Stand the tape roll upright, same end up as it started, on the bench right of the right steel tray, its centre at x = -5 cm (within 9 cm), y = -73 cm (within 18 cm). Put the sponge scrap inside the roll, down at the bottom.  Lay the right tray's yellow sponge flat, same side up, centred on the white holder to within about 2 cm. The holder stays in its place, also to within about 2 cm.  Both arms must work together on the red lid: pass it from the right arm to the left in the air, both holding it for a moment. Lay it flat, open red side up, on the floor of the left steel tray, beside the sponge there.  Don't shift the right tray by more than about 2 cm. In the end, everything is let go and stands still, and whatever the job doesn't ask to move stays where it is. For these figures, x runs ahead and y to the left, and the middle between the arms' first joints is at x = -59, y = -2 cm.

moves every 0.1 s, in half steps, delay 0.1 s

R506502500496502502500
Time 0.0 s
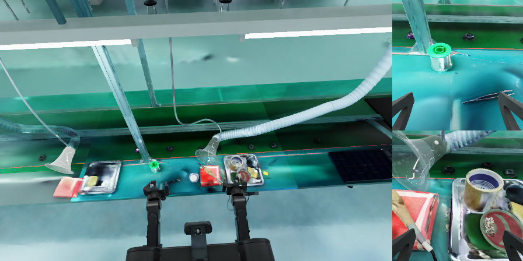C550 R552779382495538592600499506099e569789267 L435777376493537593600498508099e433789259

R512504503492504503500 L496496502
R522504505486508507492 L494496502
R529500510483510511492 L496498500
R539496514479512515487
R545502513473514516492
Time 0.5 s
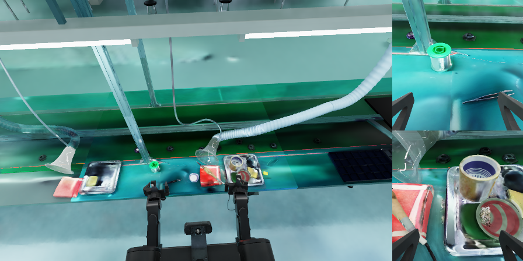C550 R556782381496553585600506501087e569789270 L435777376493537593600498508099e433789259

R553500515473514516487
R555504515473512518492
R559506516471512518487
R557508516471512518492
R555506517473512520486
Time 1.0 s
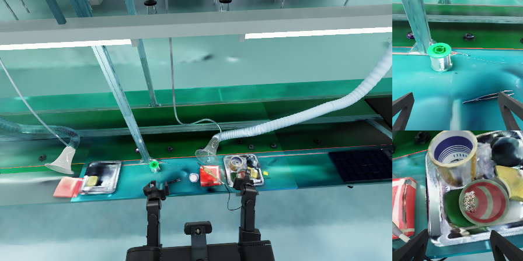C550 R567784383493573568597520488065e573787281 L435777376493537593600498508099e433789259

R557510516473510522491
R559510516472510524486e561472544
R561512514470510524492e580464541
R565512512471504520486
R553512515472502524491
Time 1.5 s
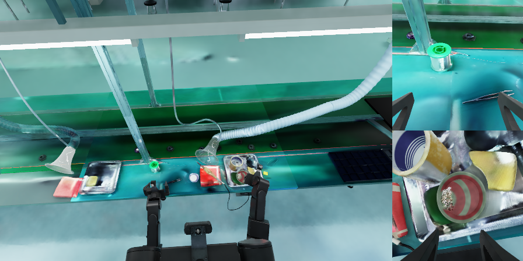C550 R579785385477584549588540475042e586780290 L435777376493537593600498508099e433789259

R563516512471502520486e623422524
R562516510473502518492e597428522
R544514507481504509495
R521522509487502509495
R505526512491500511495e523474513
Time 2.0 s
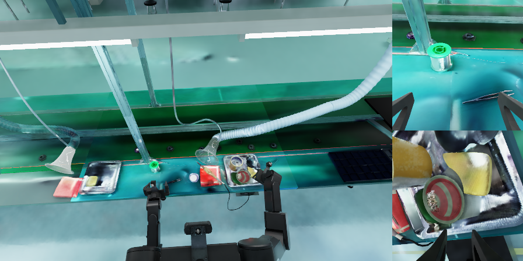C550 R590788386465587534582546467026e606767295 L435777376493537593600498508099e433789259

R505526512491502511500e531468512
R520520505490502499500
R513512509
R499510510
R494516508e524474505
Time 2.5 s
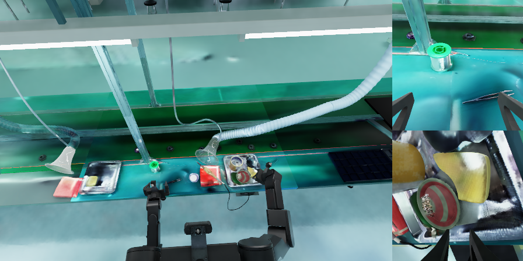C550 R591792388460587531580549464022e609763297 L435777376493537593600498508099e433789259

R492516507e530468506
R510514501496498494500
R510502505
R504500506
R502498504
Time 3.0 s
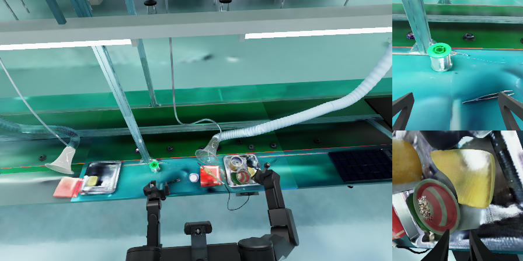C550 R589795389460586530580549465022e612760297 L435777376493537593600498508099e433789259

R502498504
R502498504
R502496504
R502498504
R502498502
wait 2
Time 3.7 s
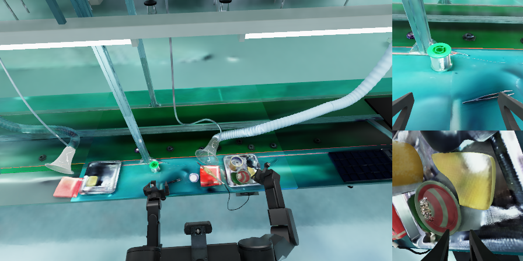C550 R589795389459586530579550465022e612760298 L435777376493537593600498508099e433789259

R494510504
R486520507
R484520505
R480520505e507488510
R478522507e509486511
R490522501
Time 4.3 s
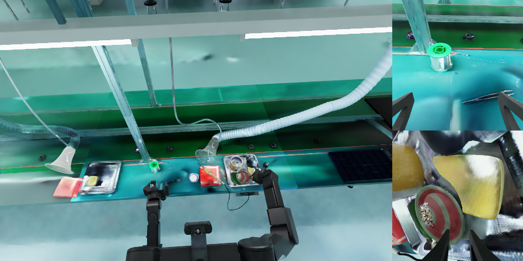C550 R584799391458585530579551466022e612759299 L435777376493537593600498508099e433789259

R504514504
R500510506
R494514506
R490518503e503492508
R490514501e507488508
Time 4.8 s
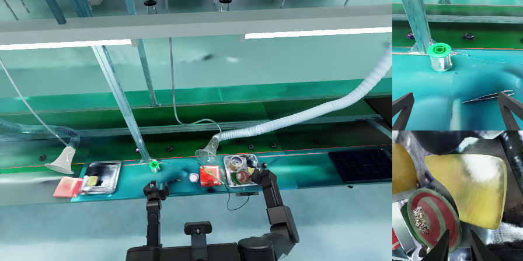C550 R585802393459586532578551464022e612758300 L435777376493537593600498508099e433789259

R494508498
R506502498
hold
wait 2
R504506498498500500494
R504508496498500500495
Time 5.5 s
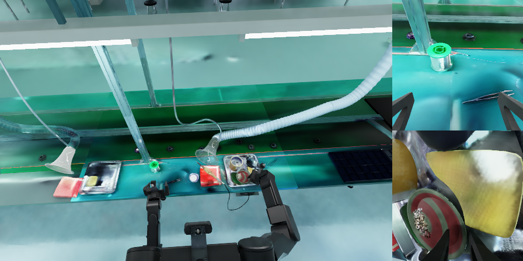C550 R584803392459586530579550465018e613757301 L435777376493537593600498508099e433789259

R508510497500502500489
R506512496500502500493
R504510494498500500488
R502506496498500500493e506494498
R502506496498502500494
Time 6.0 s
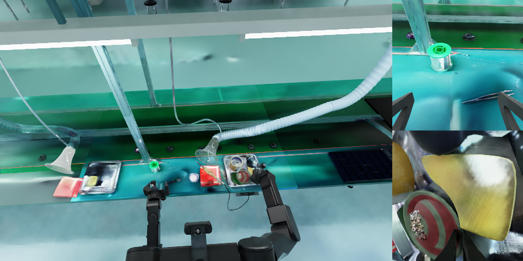C550 R585803393459586531579551465006e613757301 L435777376493537593600498508099e433789259

R502510492498500500495
R500508494498500500495
R502506496
R500504496
R502494496
R500484494
R502468492
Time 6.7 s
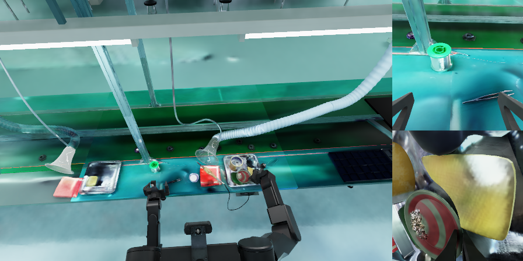C550 R586802392459586530579550464006e614756301 L435777376493537593600498508099e433789259

R500454492
R498446494
R494446496
R492452498e522472499
R492456501506498502498e522470501
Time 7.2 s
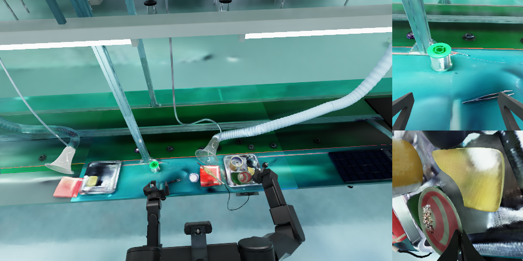C550 R586794389459586529578550462003e617753300 L435777376493537593600498508099e433789259

R500472500504496496498
R492478507
R488484505
R490486505
R490484505
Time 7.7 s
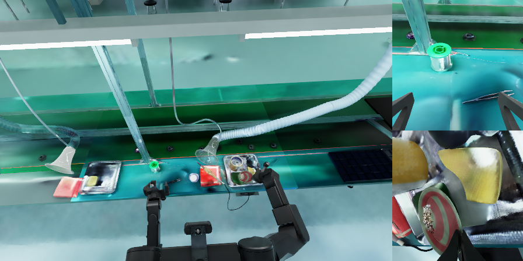C550 R587793389460587529579549463003e619750299 L435777376493537593600498508099e433789259

R492486505
R494488506
R496492504
R498496502
R498496502
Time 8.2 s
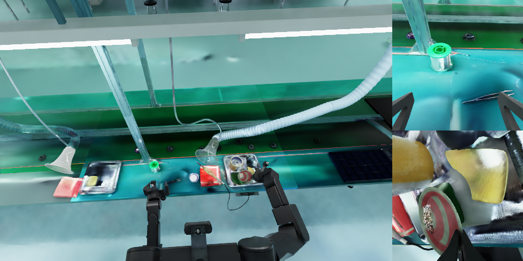C550 R586791389459586530579550465003e619750300 L435777376493537593600498508099e433789259

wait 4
R488492499500498500498 L508498500496500496500
R476484497502496502498 L514496499495500492500
R454468495504490502498 L522488501493502486491
R438462492504486502498 L536478502491504479491
R448470497506488502498e505484514 L526472506497502486495
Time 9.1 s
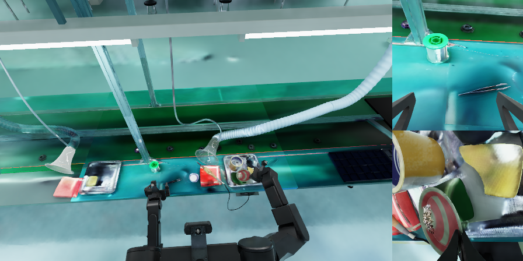C550 R580786389457585530580551468003e619749301 L438780374497547588599492507090e434789261

R446474497506488502498e503486514 L528472506499502486492
R445478489502486498498 L532480502491504481492
R436468492504486500498 L540476504491504479495
R450476495504490502498 L526470508499502486500
R440486494504488502498 L528474506497504486491e503500524
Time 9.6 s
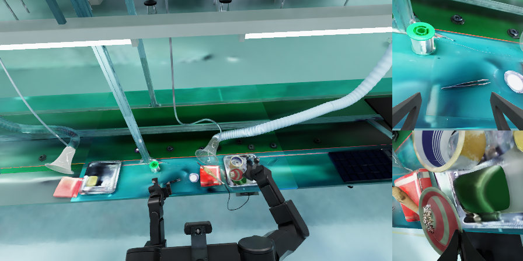C550 R567778388453583529581554478003e619747305 L444777375505553585598479507081e438790266

R426494491504486504498e485504523 L532480500491506481491e498498528
R410488492506482506498e480504531 L540474504491508481495
R436490492502488502498 L526474506497504488500
R438496496502490502498 L530476506497506486492
R426500495504486504498 L536480500491508481492e494496528
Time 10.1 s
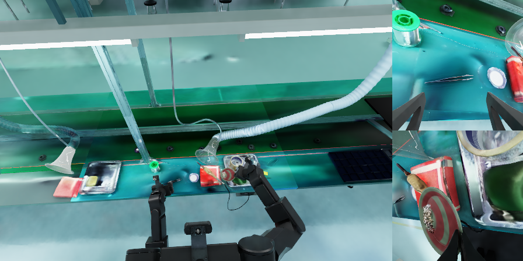C550 R554776386449582527582556486003e615748309 L451776373516561578594467506069e440790271

R410502492504484506498 L538474504493508480494e490494535
R434502494504490504498 L530474506499508490500
R438502494504490502498 L520480503497506490491
R432502496504488502498e470510526 L528482500491508485491e480492529
R410502492504484506498 L534476504491508481495e476490537
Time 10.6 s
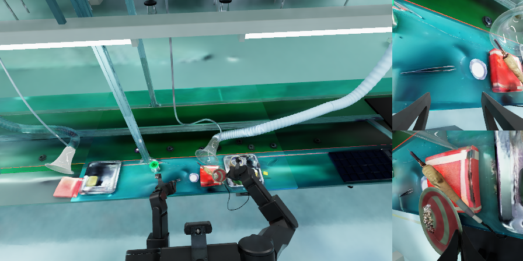C550 R539776386444579524581558495003e609752314 L459774373531564571587452506054e439789275

R430502492502488506498 L524478505497508492500
R434504492502490504498 L520480503497508490492
R430504494502488504498 L530484500491510483492e474490526
R410500492504484506498 L532480504491510481495e468486534
R438502496502490504498 L520484505496510494500
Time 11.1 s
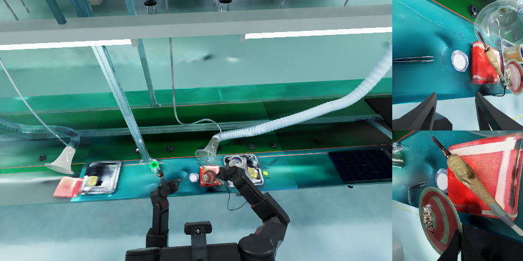C550 R520776383438576519578562506003e601755320 L467770373545564562580440503045e435787282

R446506497500492502498 L522488501495508490492
R450508499500494502498 L532488498489512483492e474488526
R438506496502492504498 L532486504491512483495e464484534
R458506495500494502498 L511490509498508498500
R474506500500496500498 L514500507494506494494
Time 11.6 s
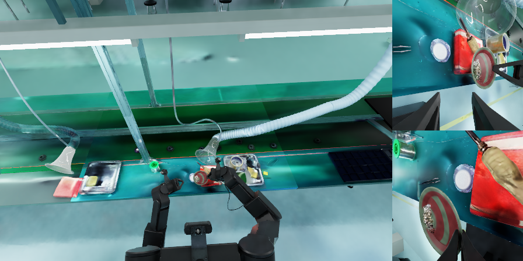C550 R510776383436575517576564510003e595757324 L473768372557562554573432501036e430785287

R476504503500496500498 L522502505493506490494e475488520
R470504498 L523498509493506490500e466482526
R474506498 L512498507498508500500
R484506501 L507502510
R492506501 L509508511e471486514
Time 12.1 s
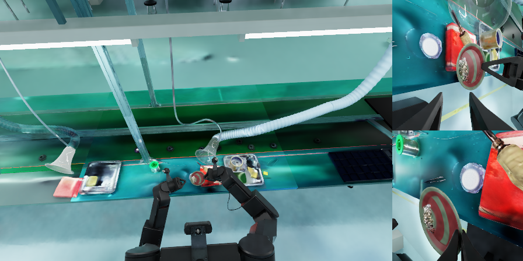C550 R507776382435574516576564512003e593757325 L477768372563560549569427501031e426783290

R492504501 L511510511498500498500e465482518
R492504501 L505510510
R492504501 L505508510
R492504500 L505502508
R494502500 L504500506e487492511
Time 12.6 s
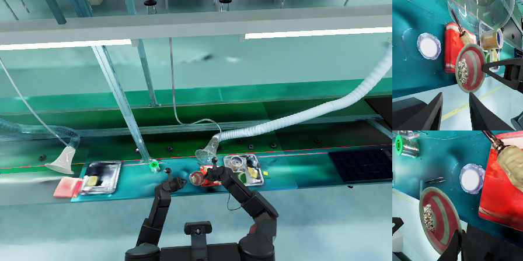C550 R506777383435574516576564512003e592757325 L479770373564560549568427502031e423781291

L502498506e487492511
L500498504
L496500506
L496500506
L498500504
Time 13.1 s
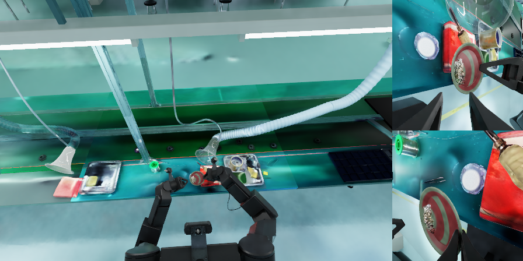C550 R506777383435574516576564512003e592757325 L480770374564559548567426501031e422781292

L498498504
hold
hold
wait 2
L506510506496502496500
L509516513495502492500
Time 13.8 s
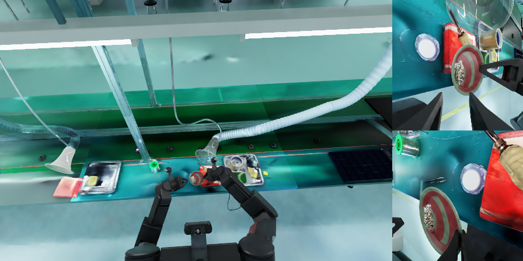C550 R506777383435574516576564512003e592757325 L480771374565559548568426501031e422781293

L515526519493500490500
L519524521493498490500e510500507
L525520518493500488500e511500509
L517514515
L519512509
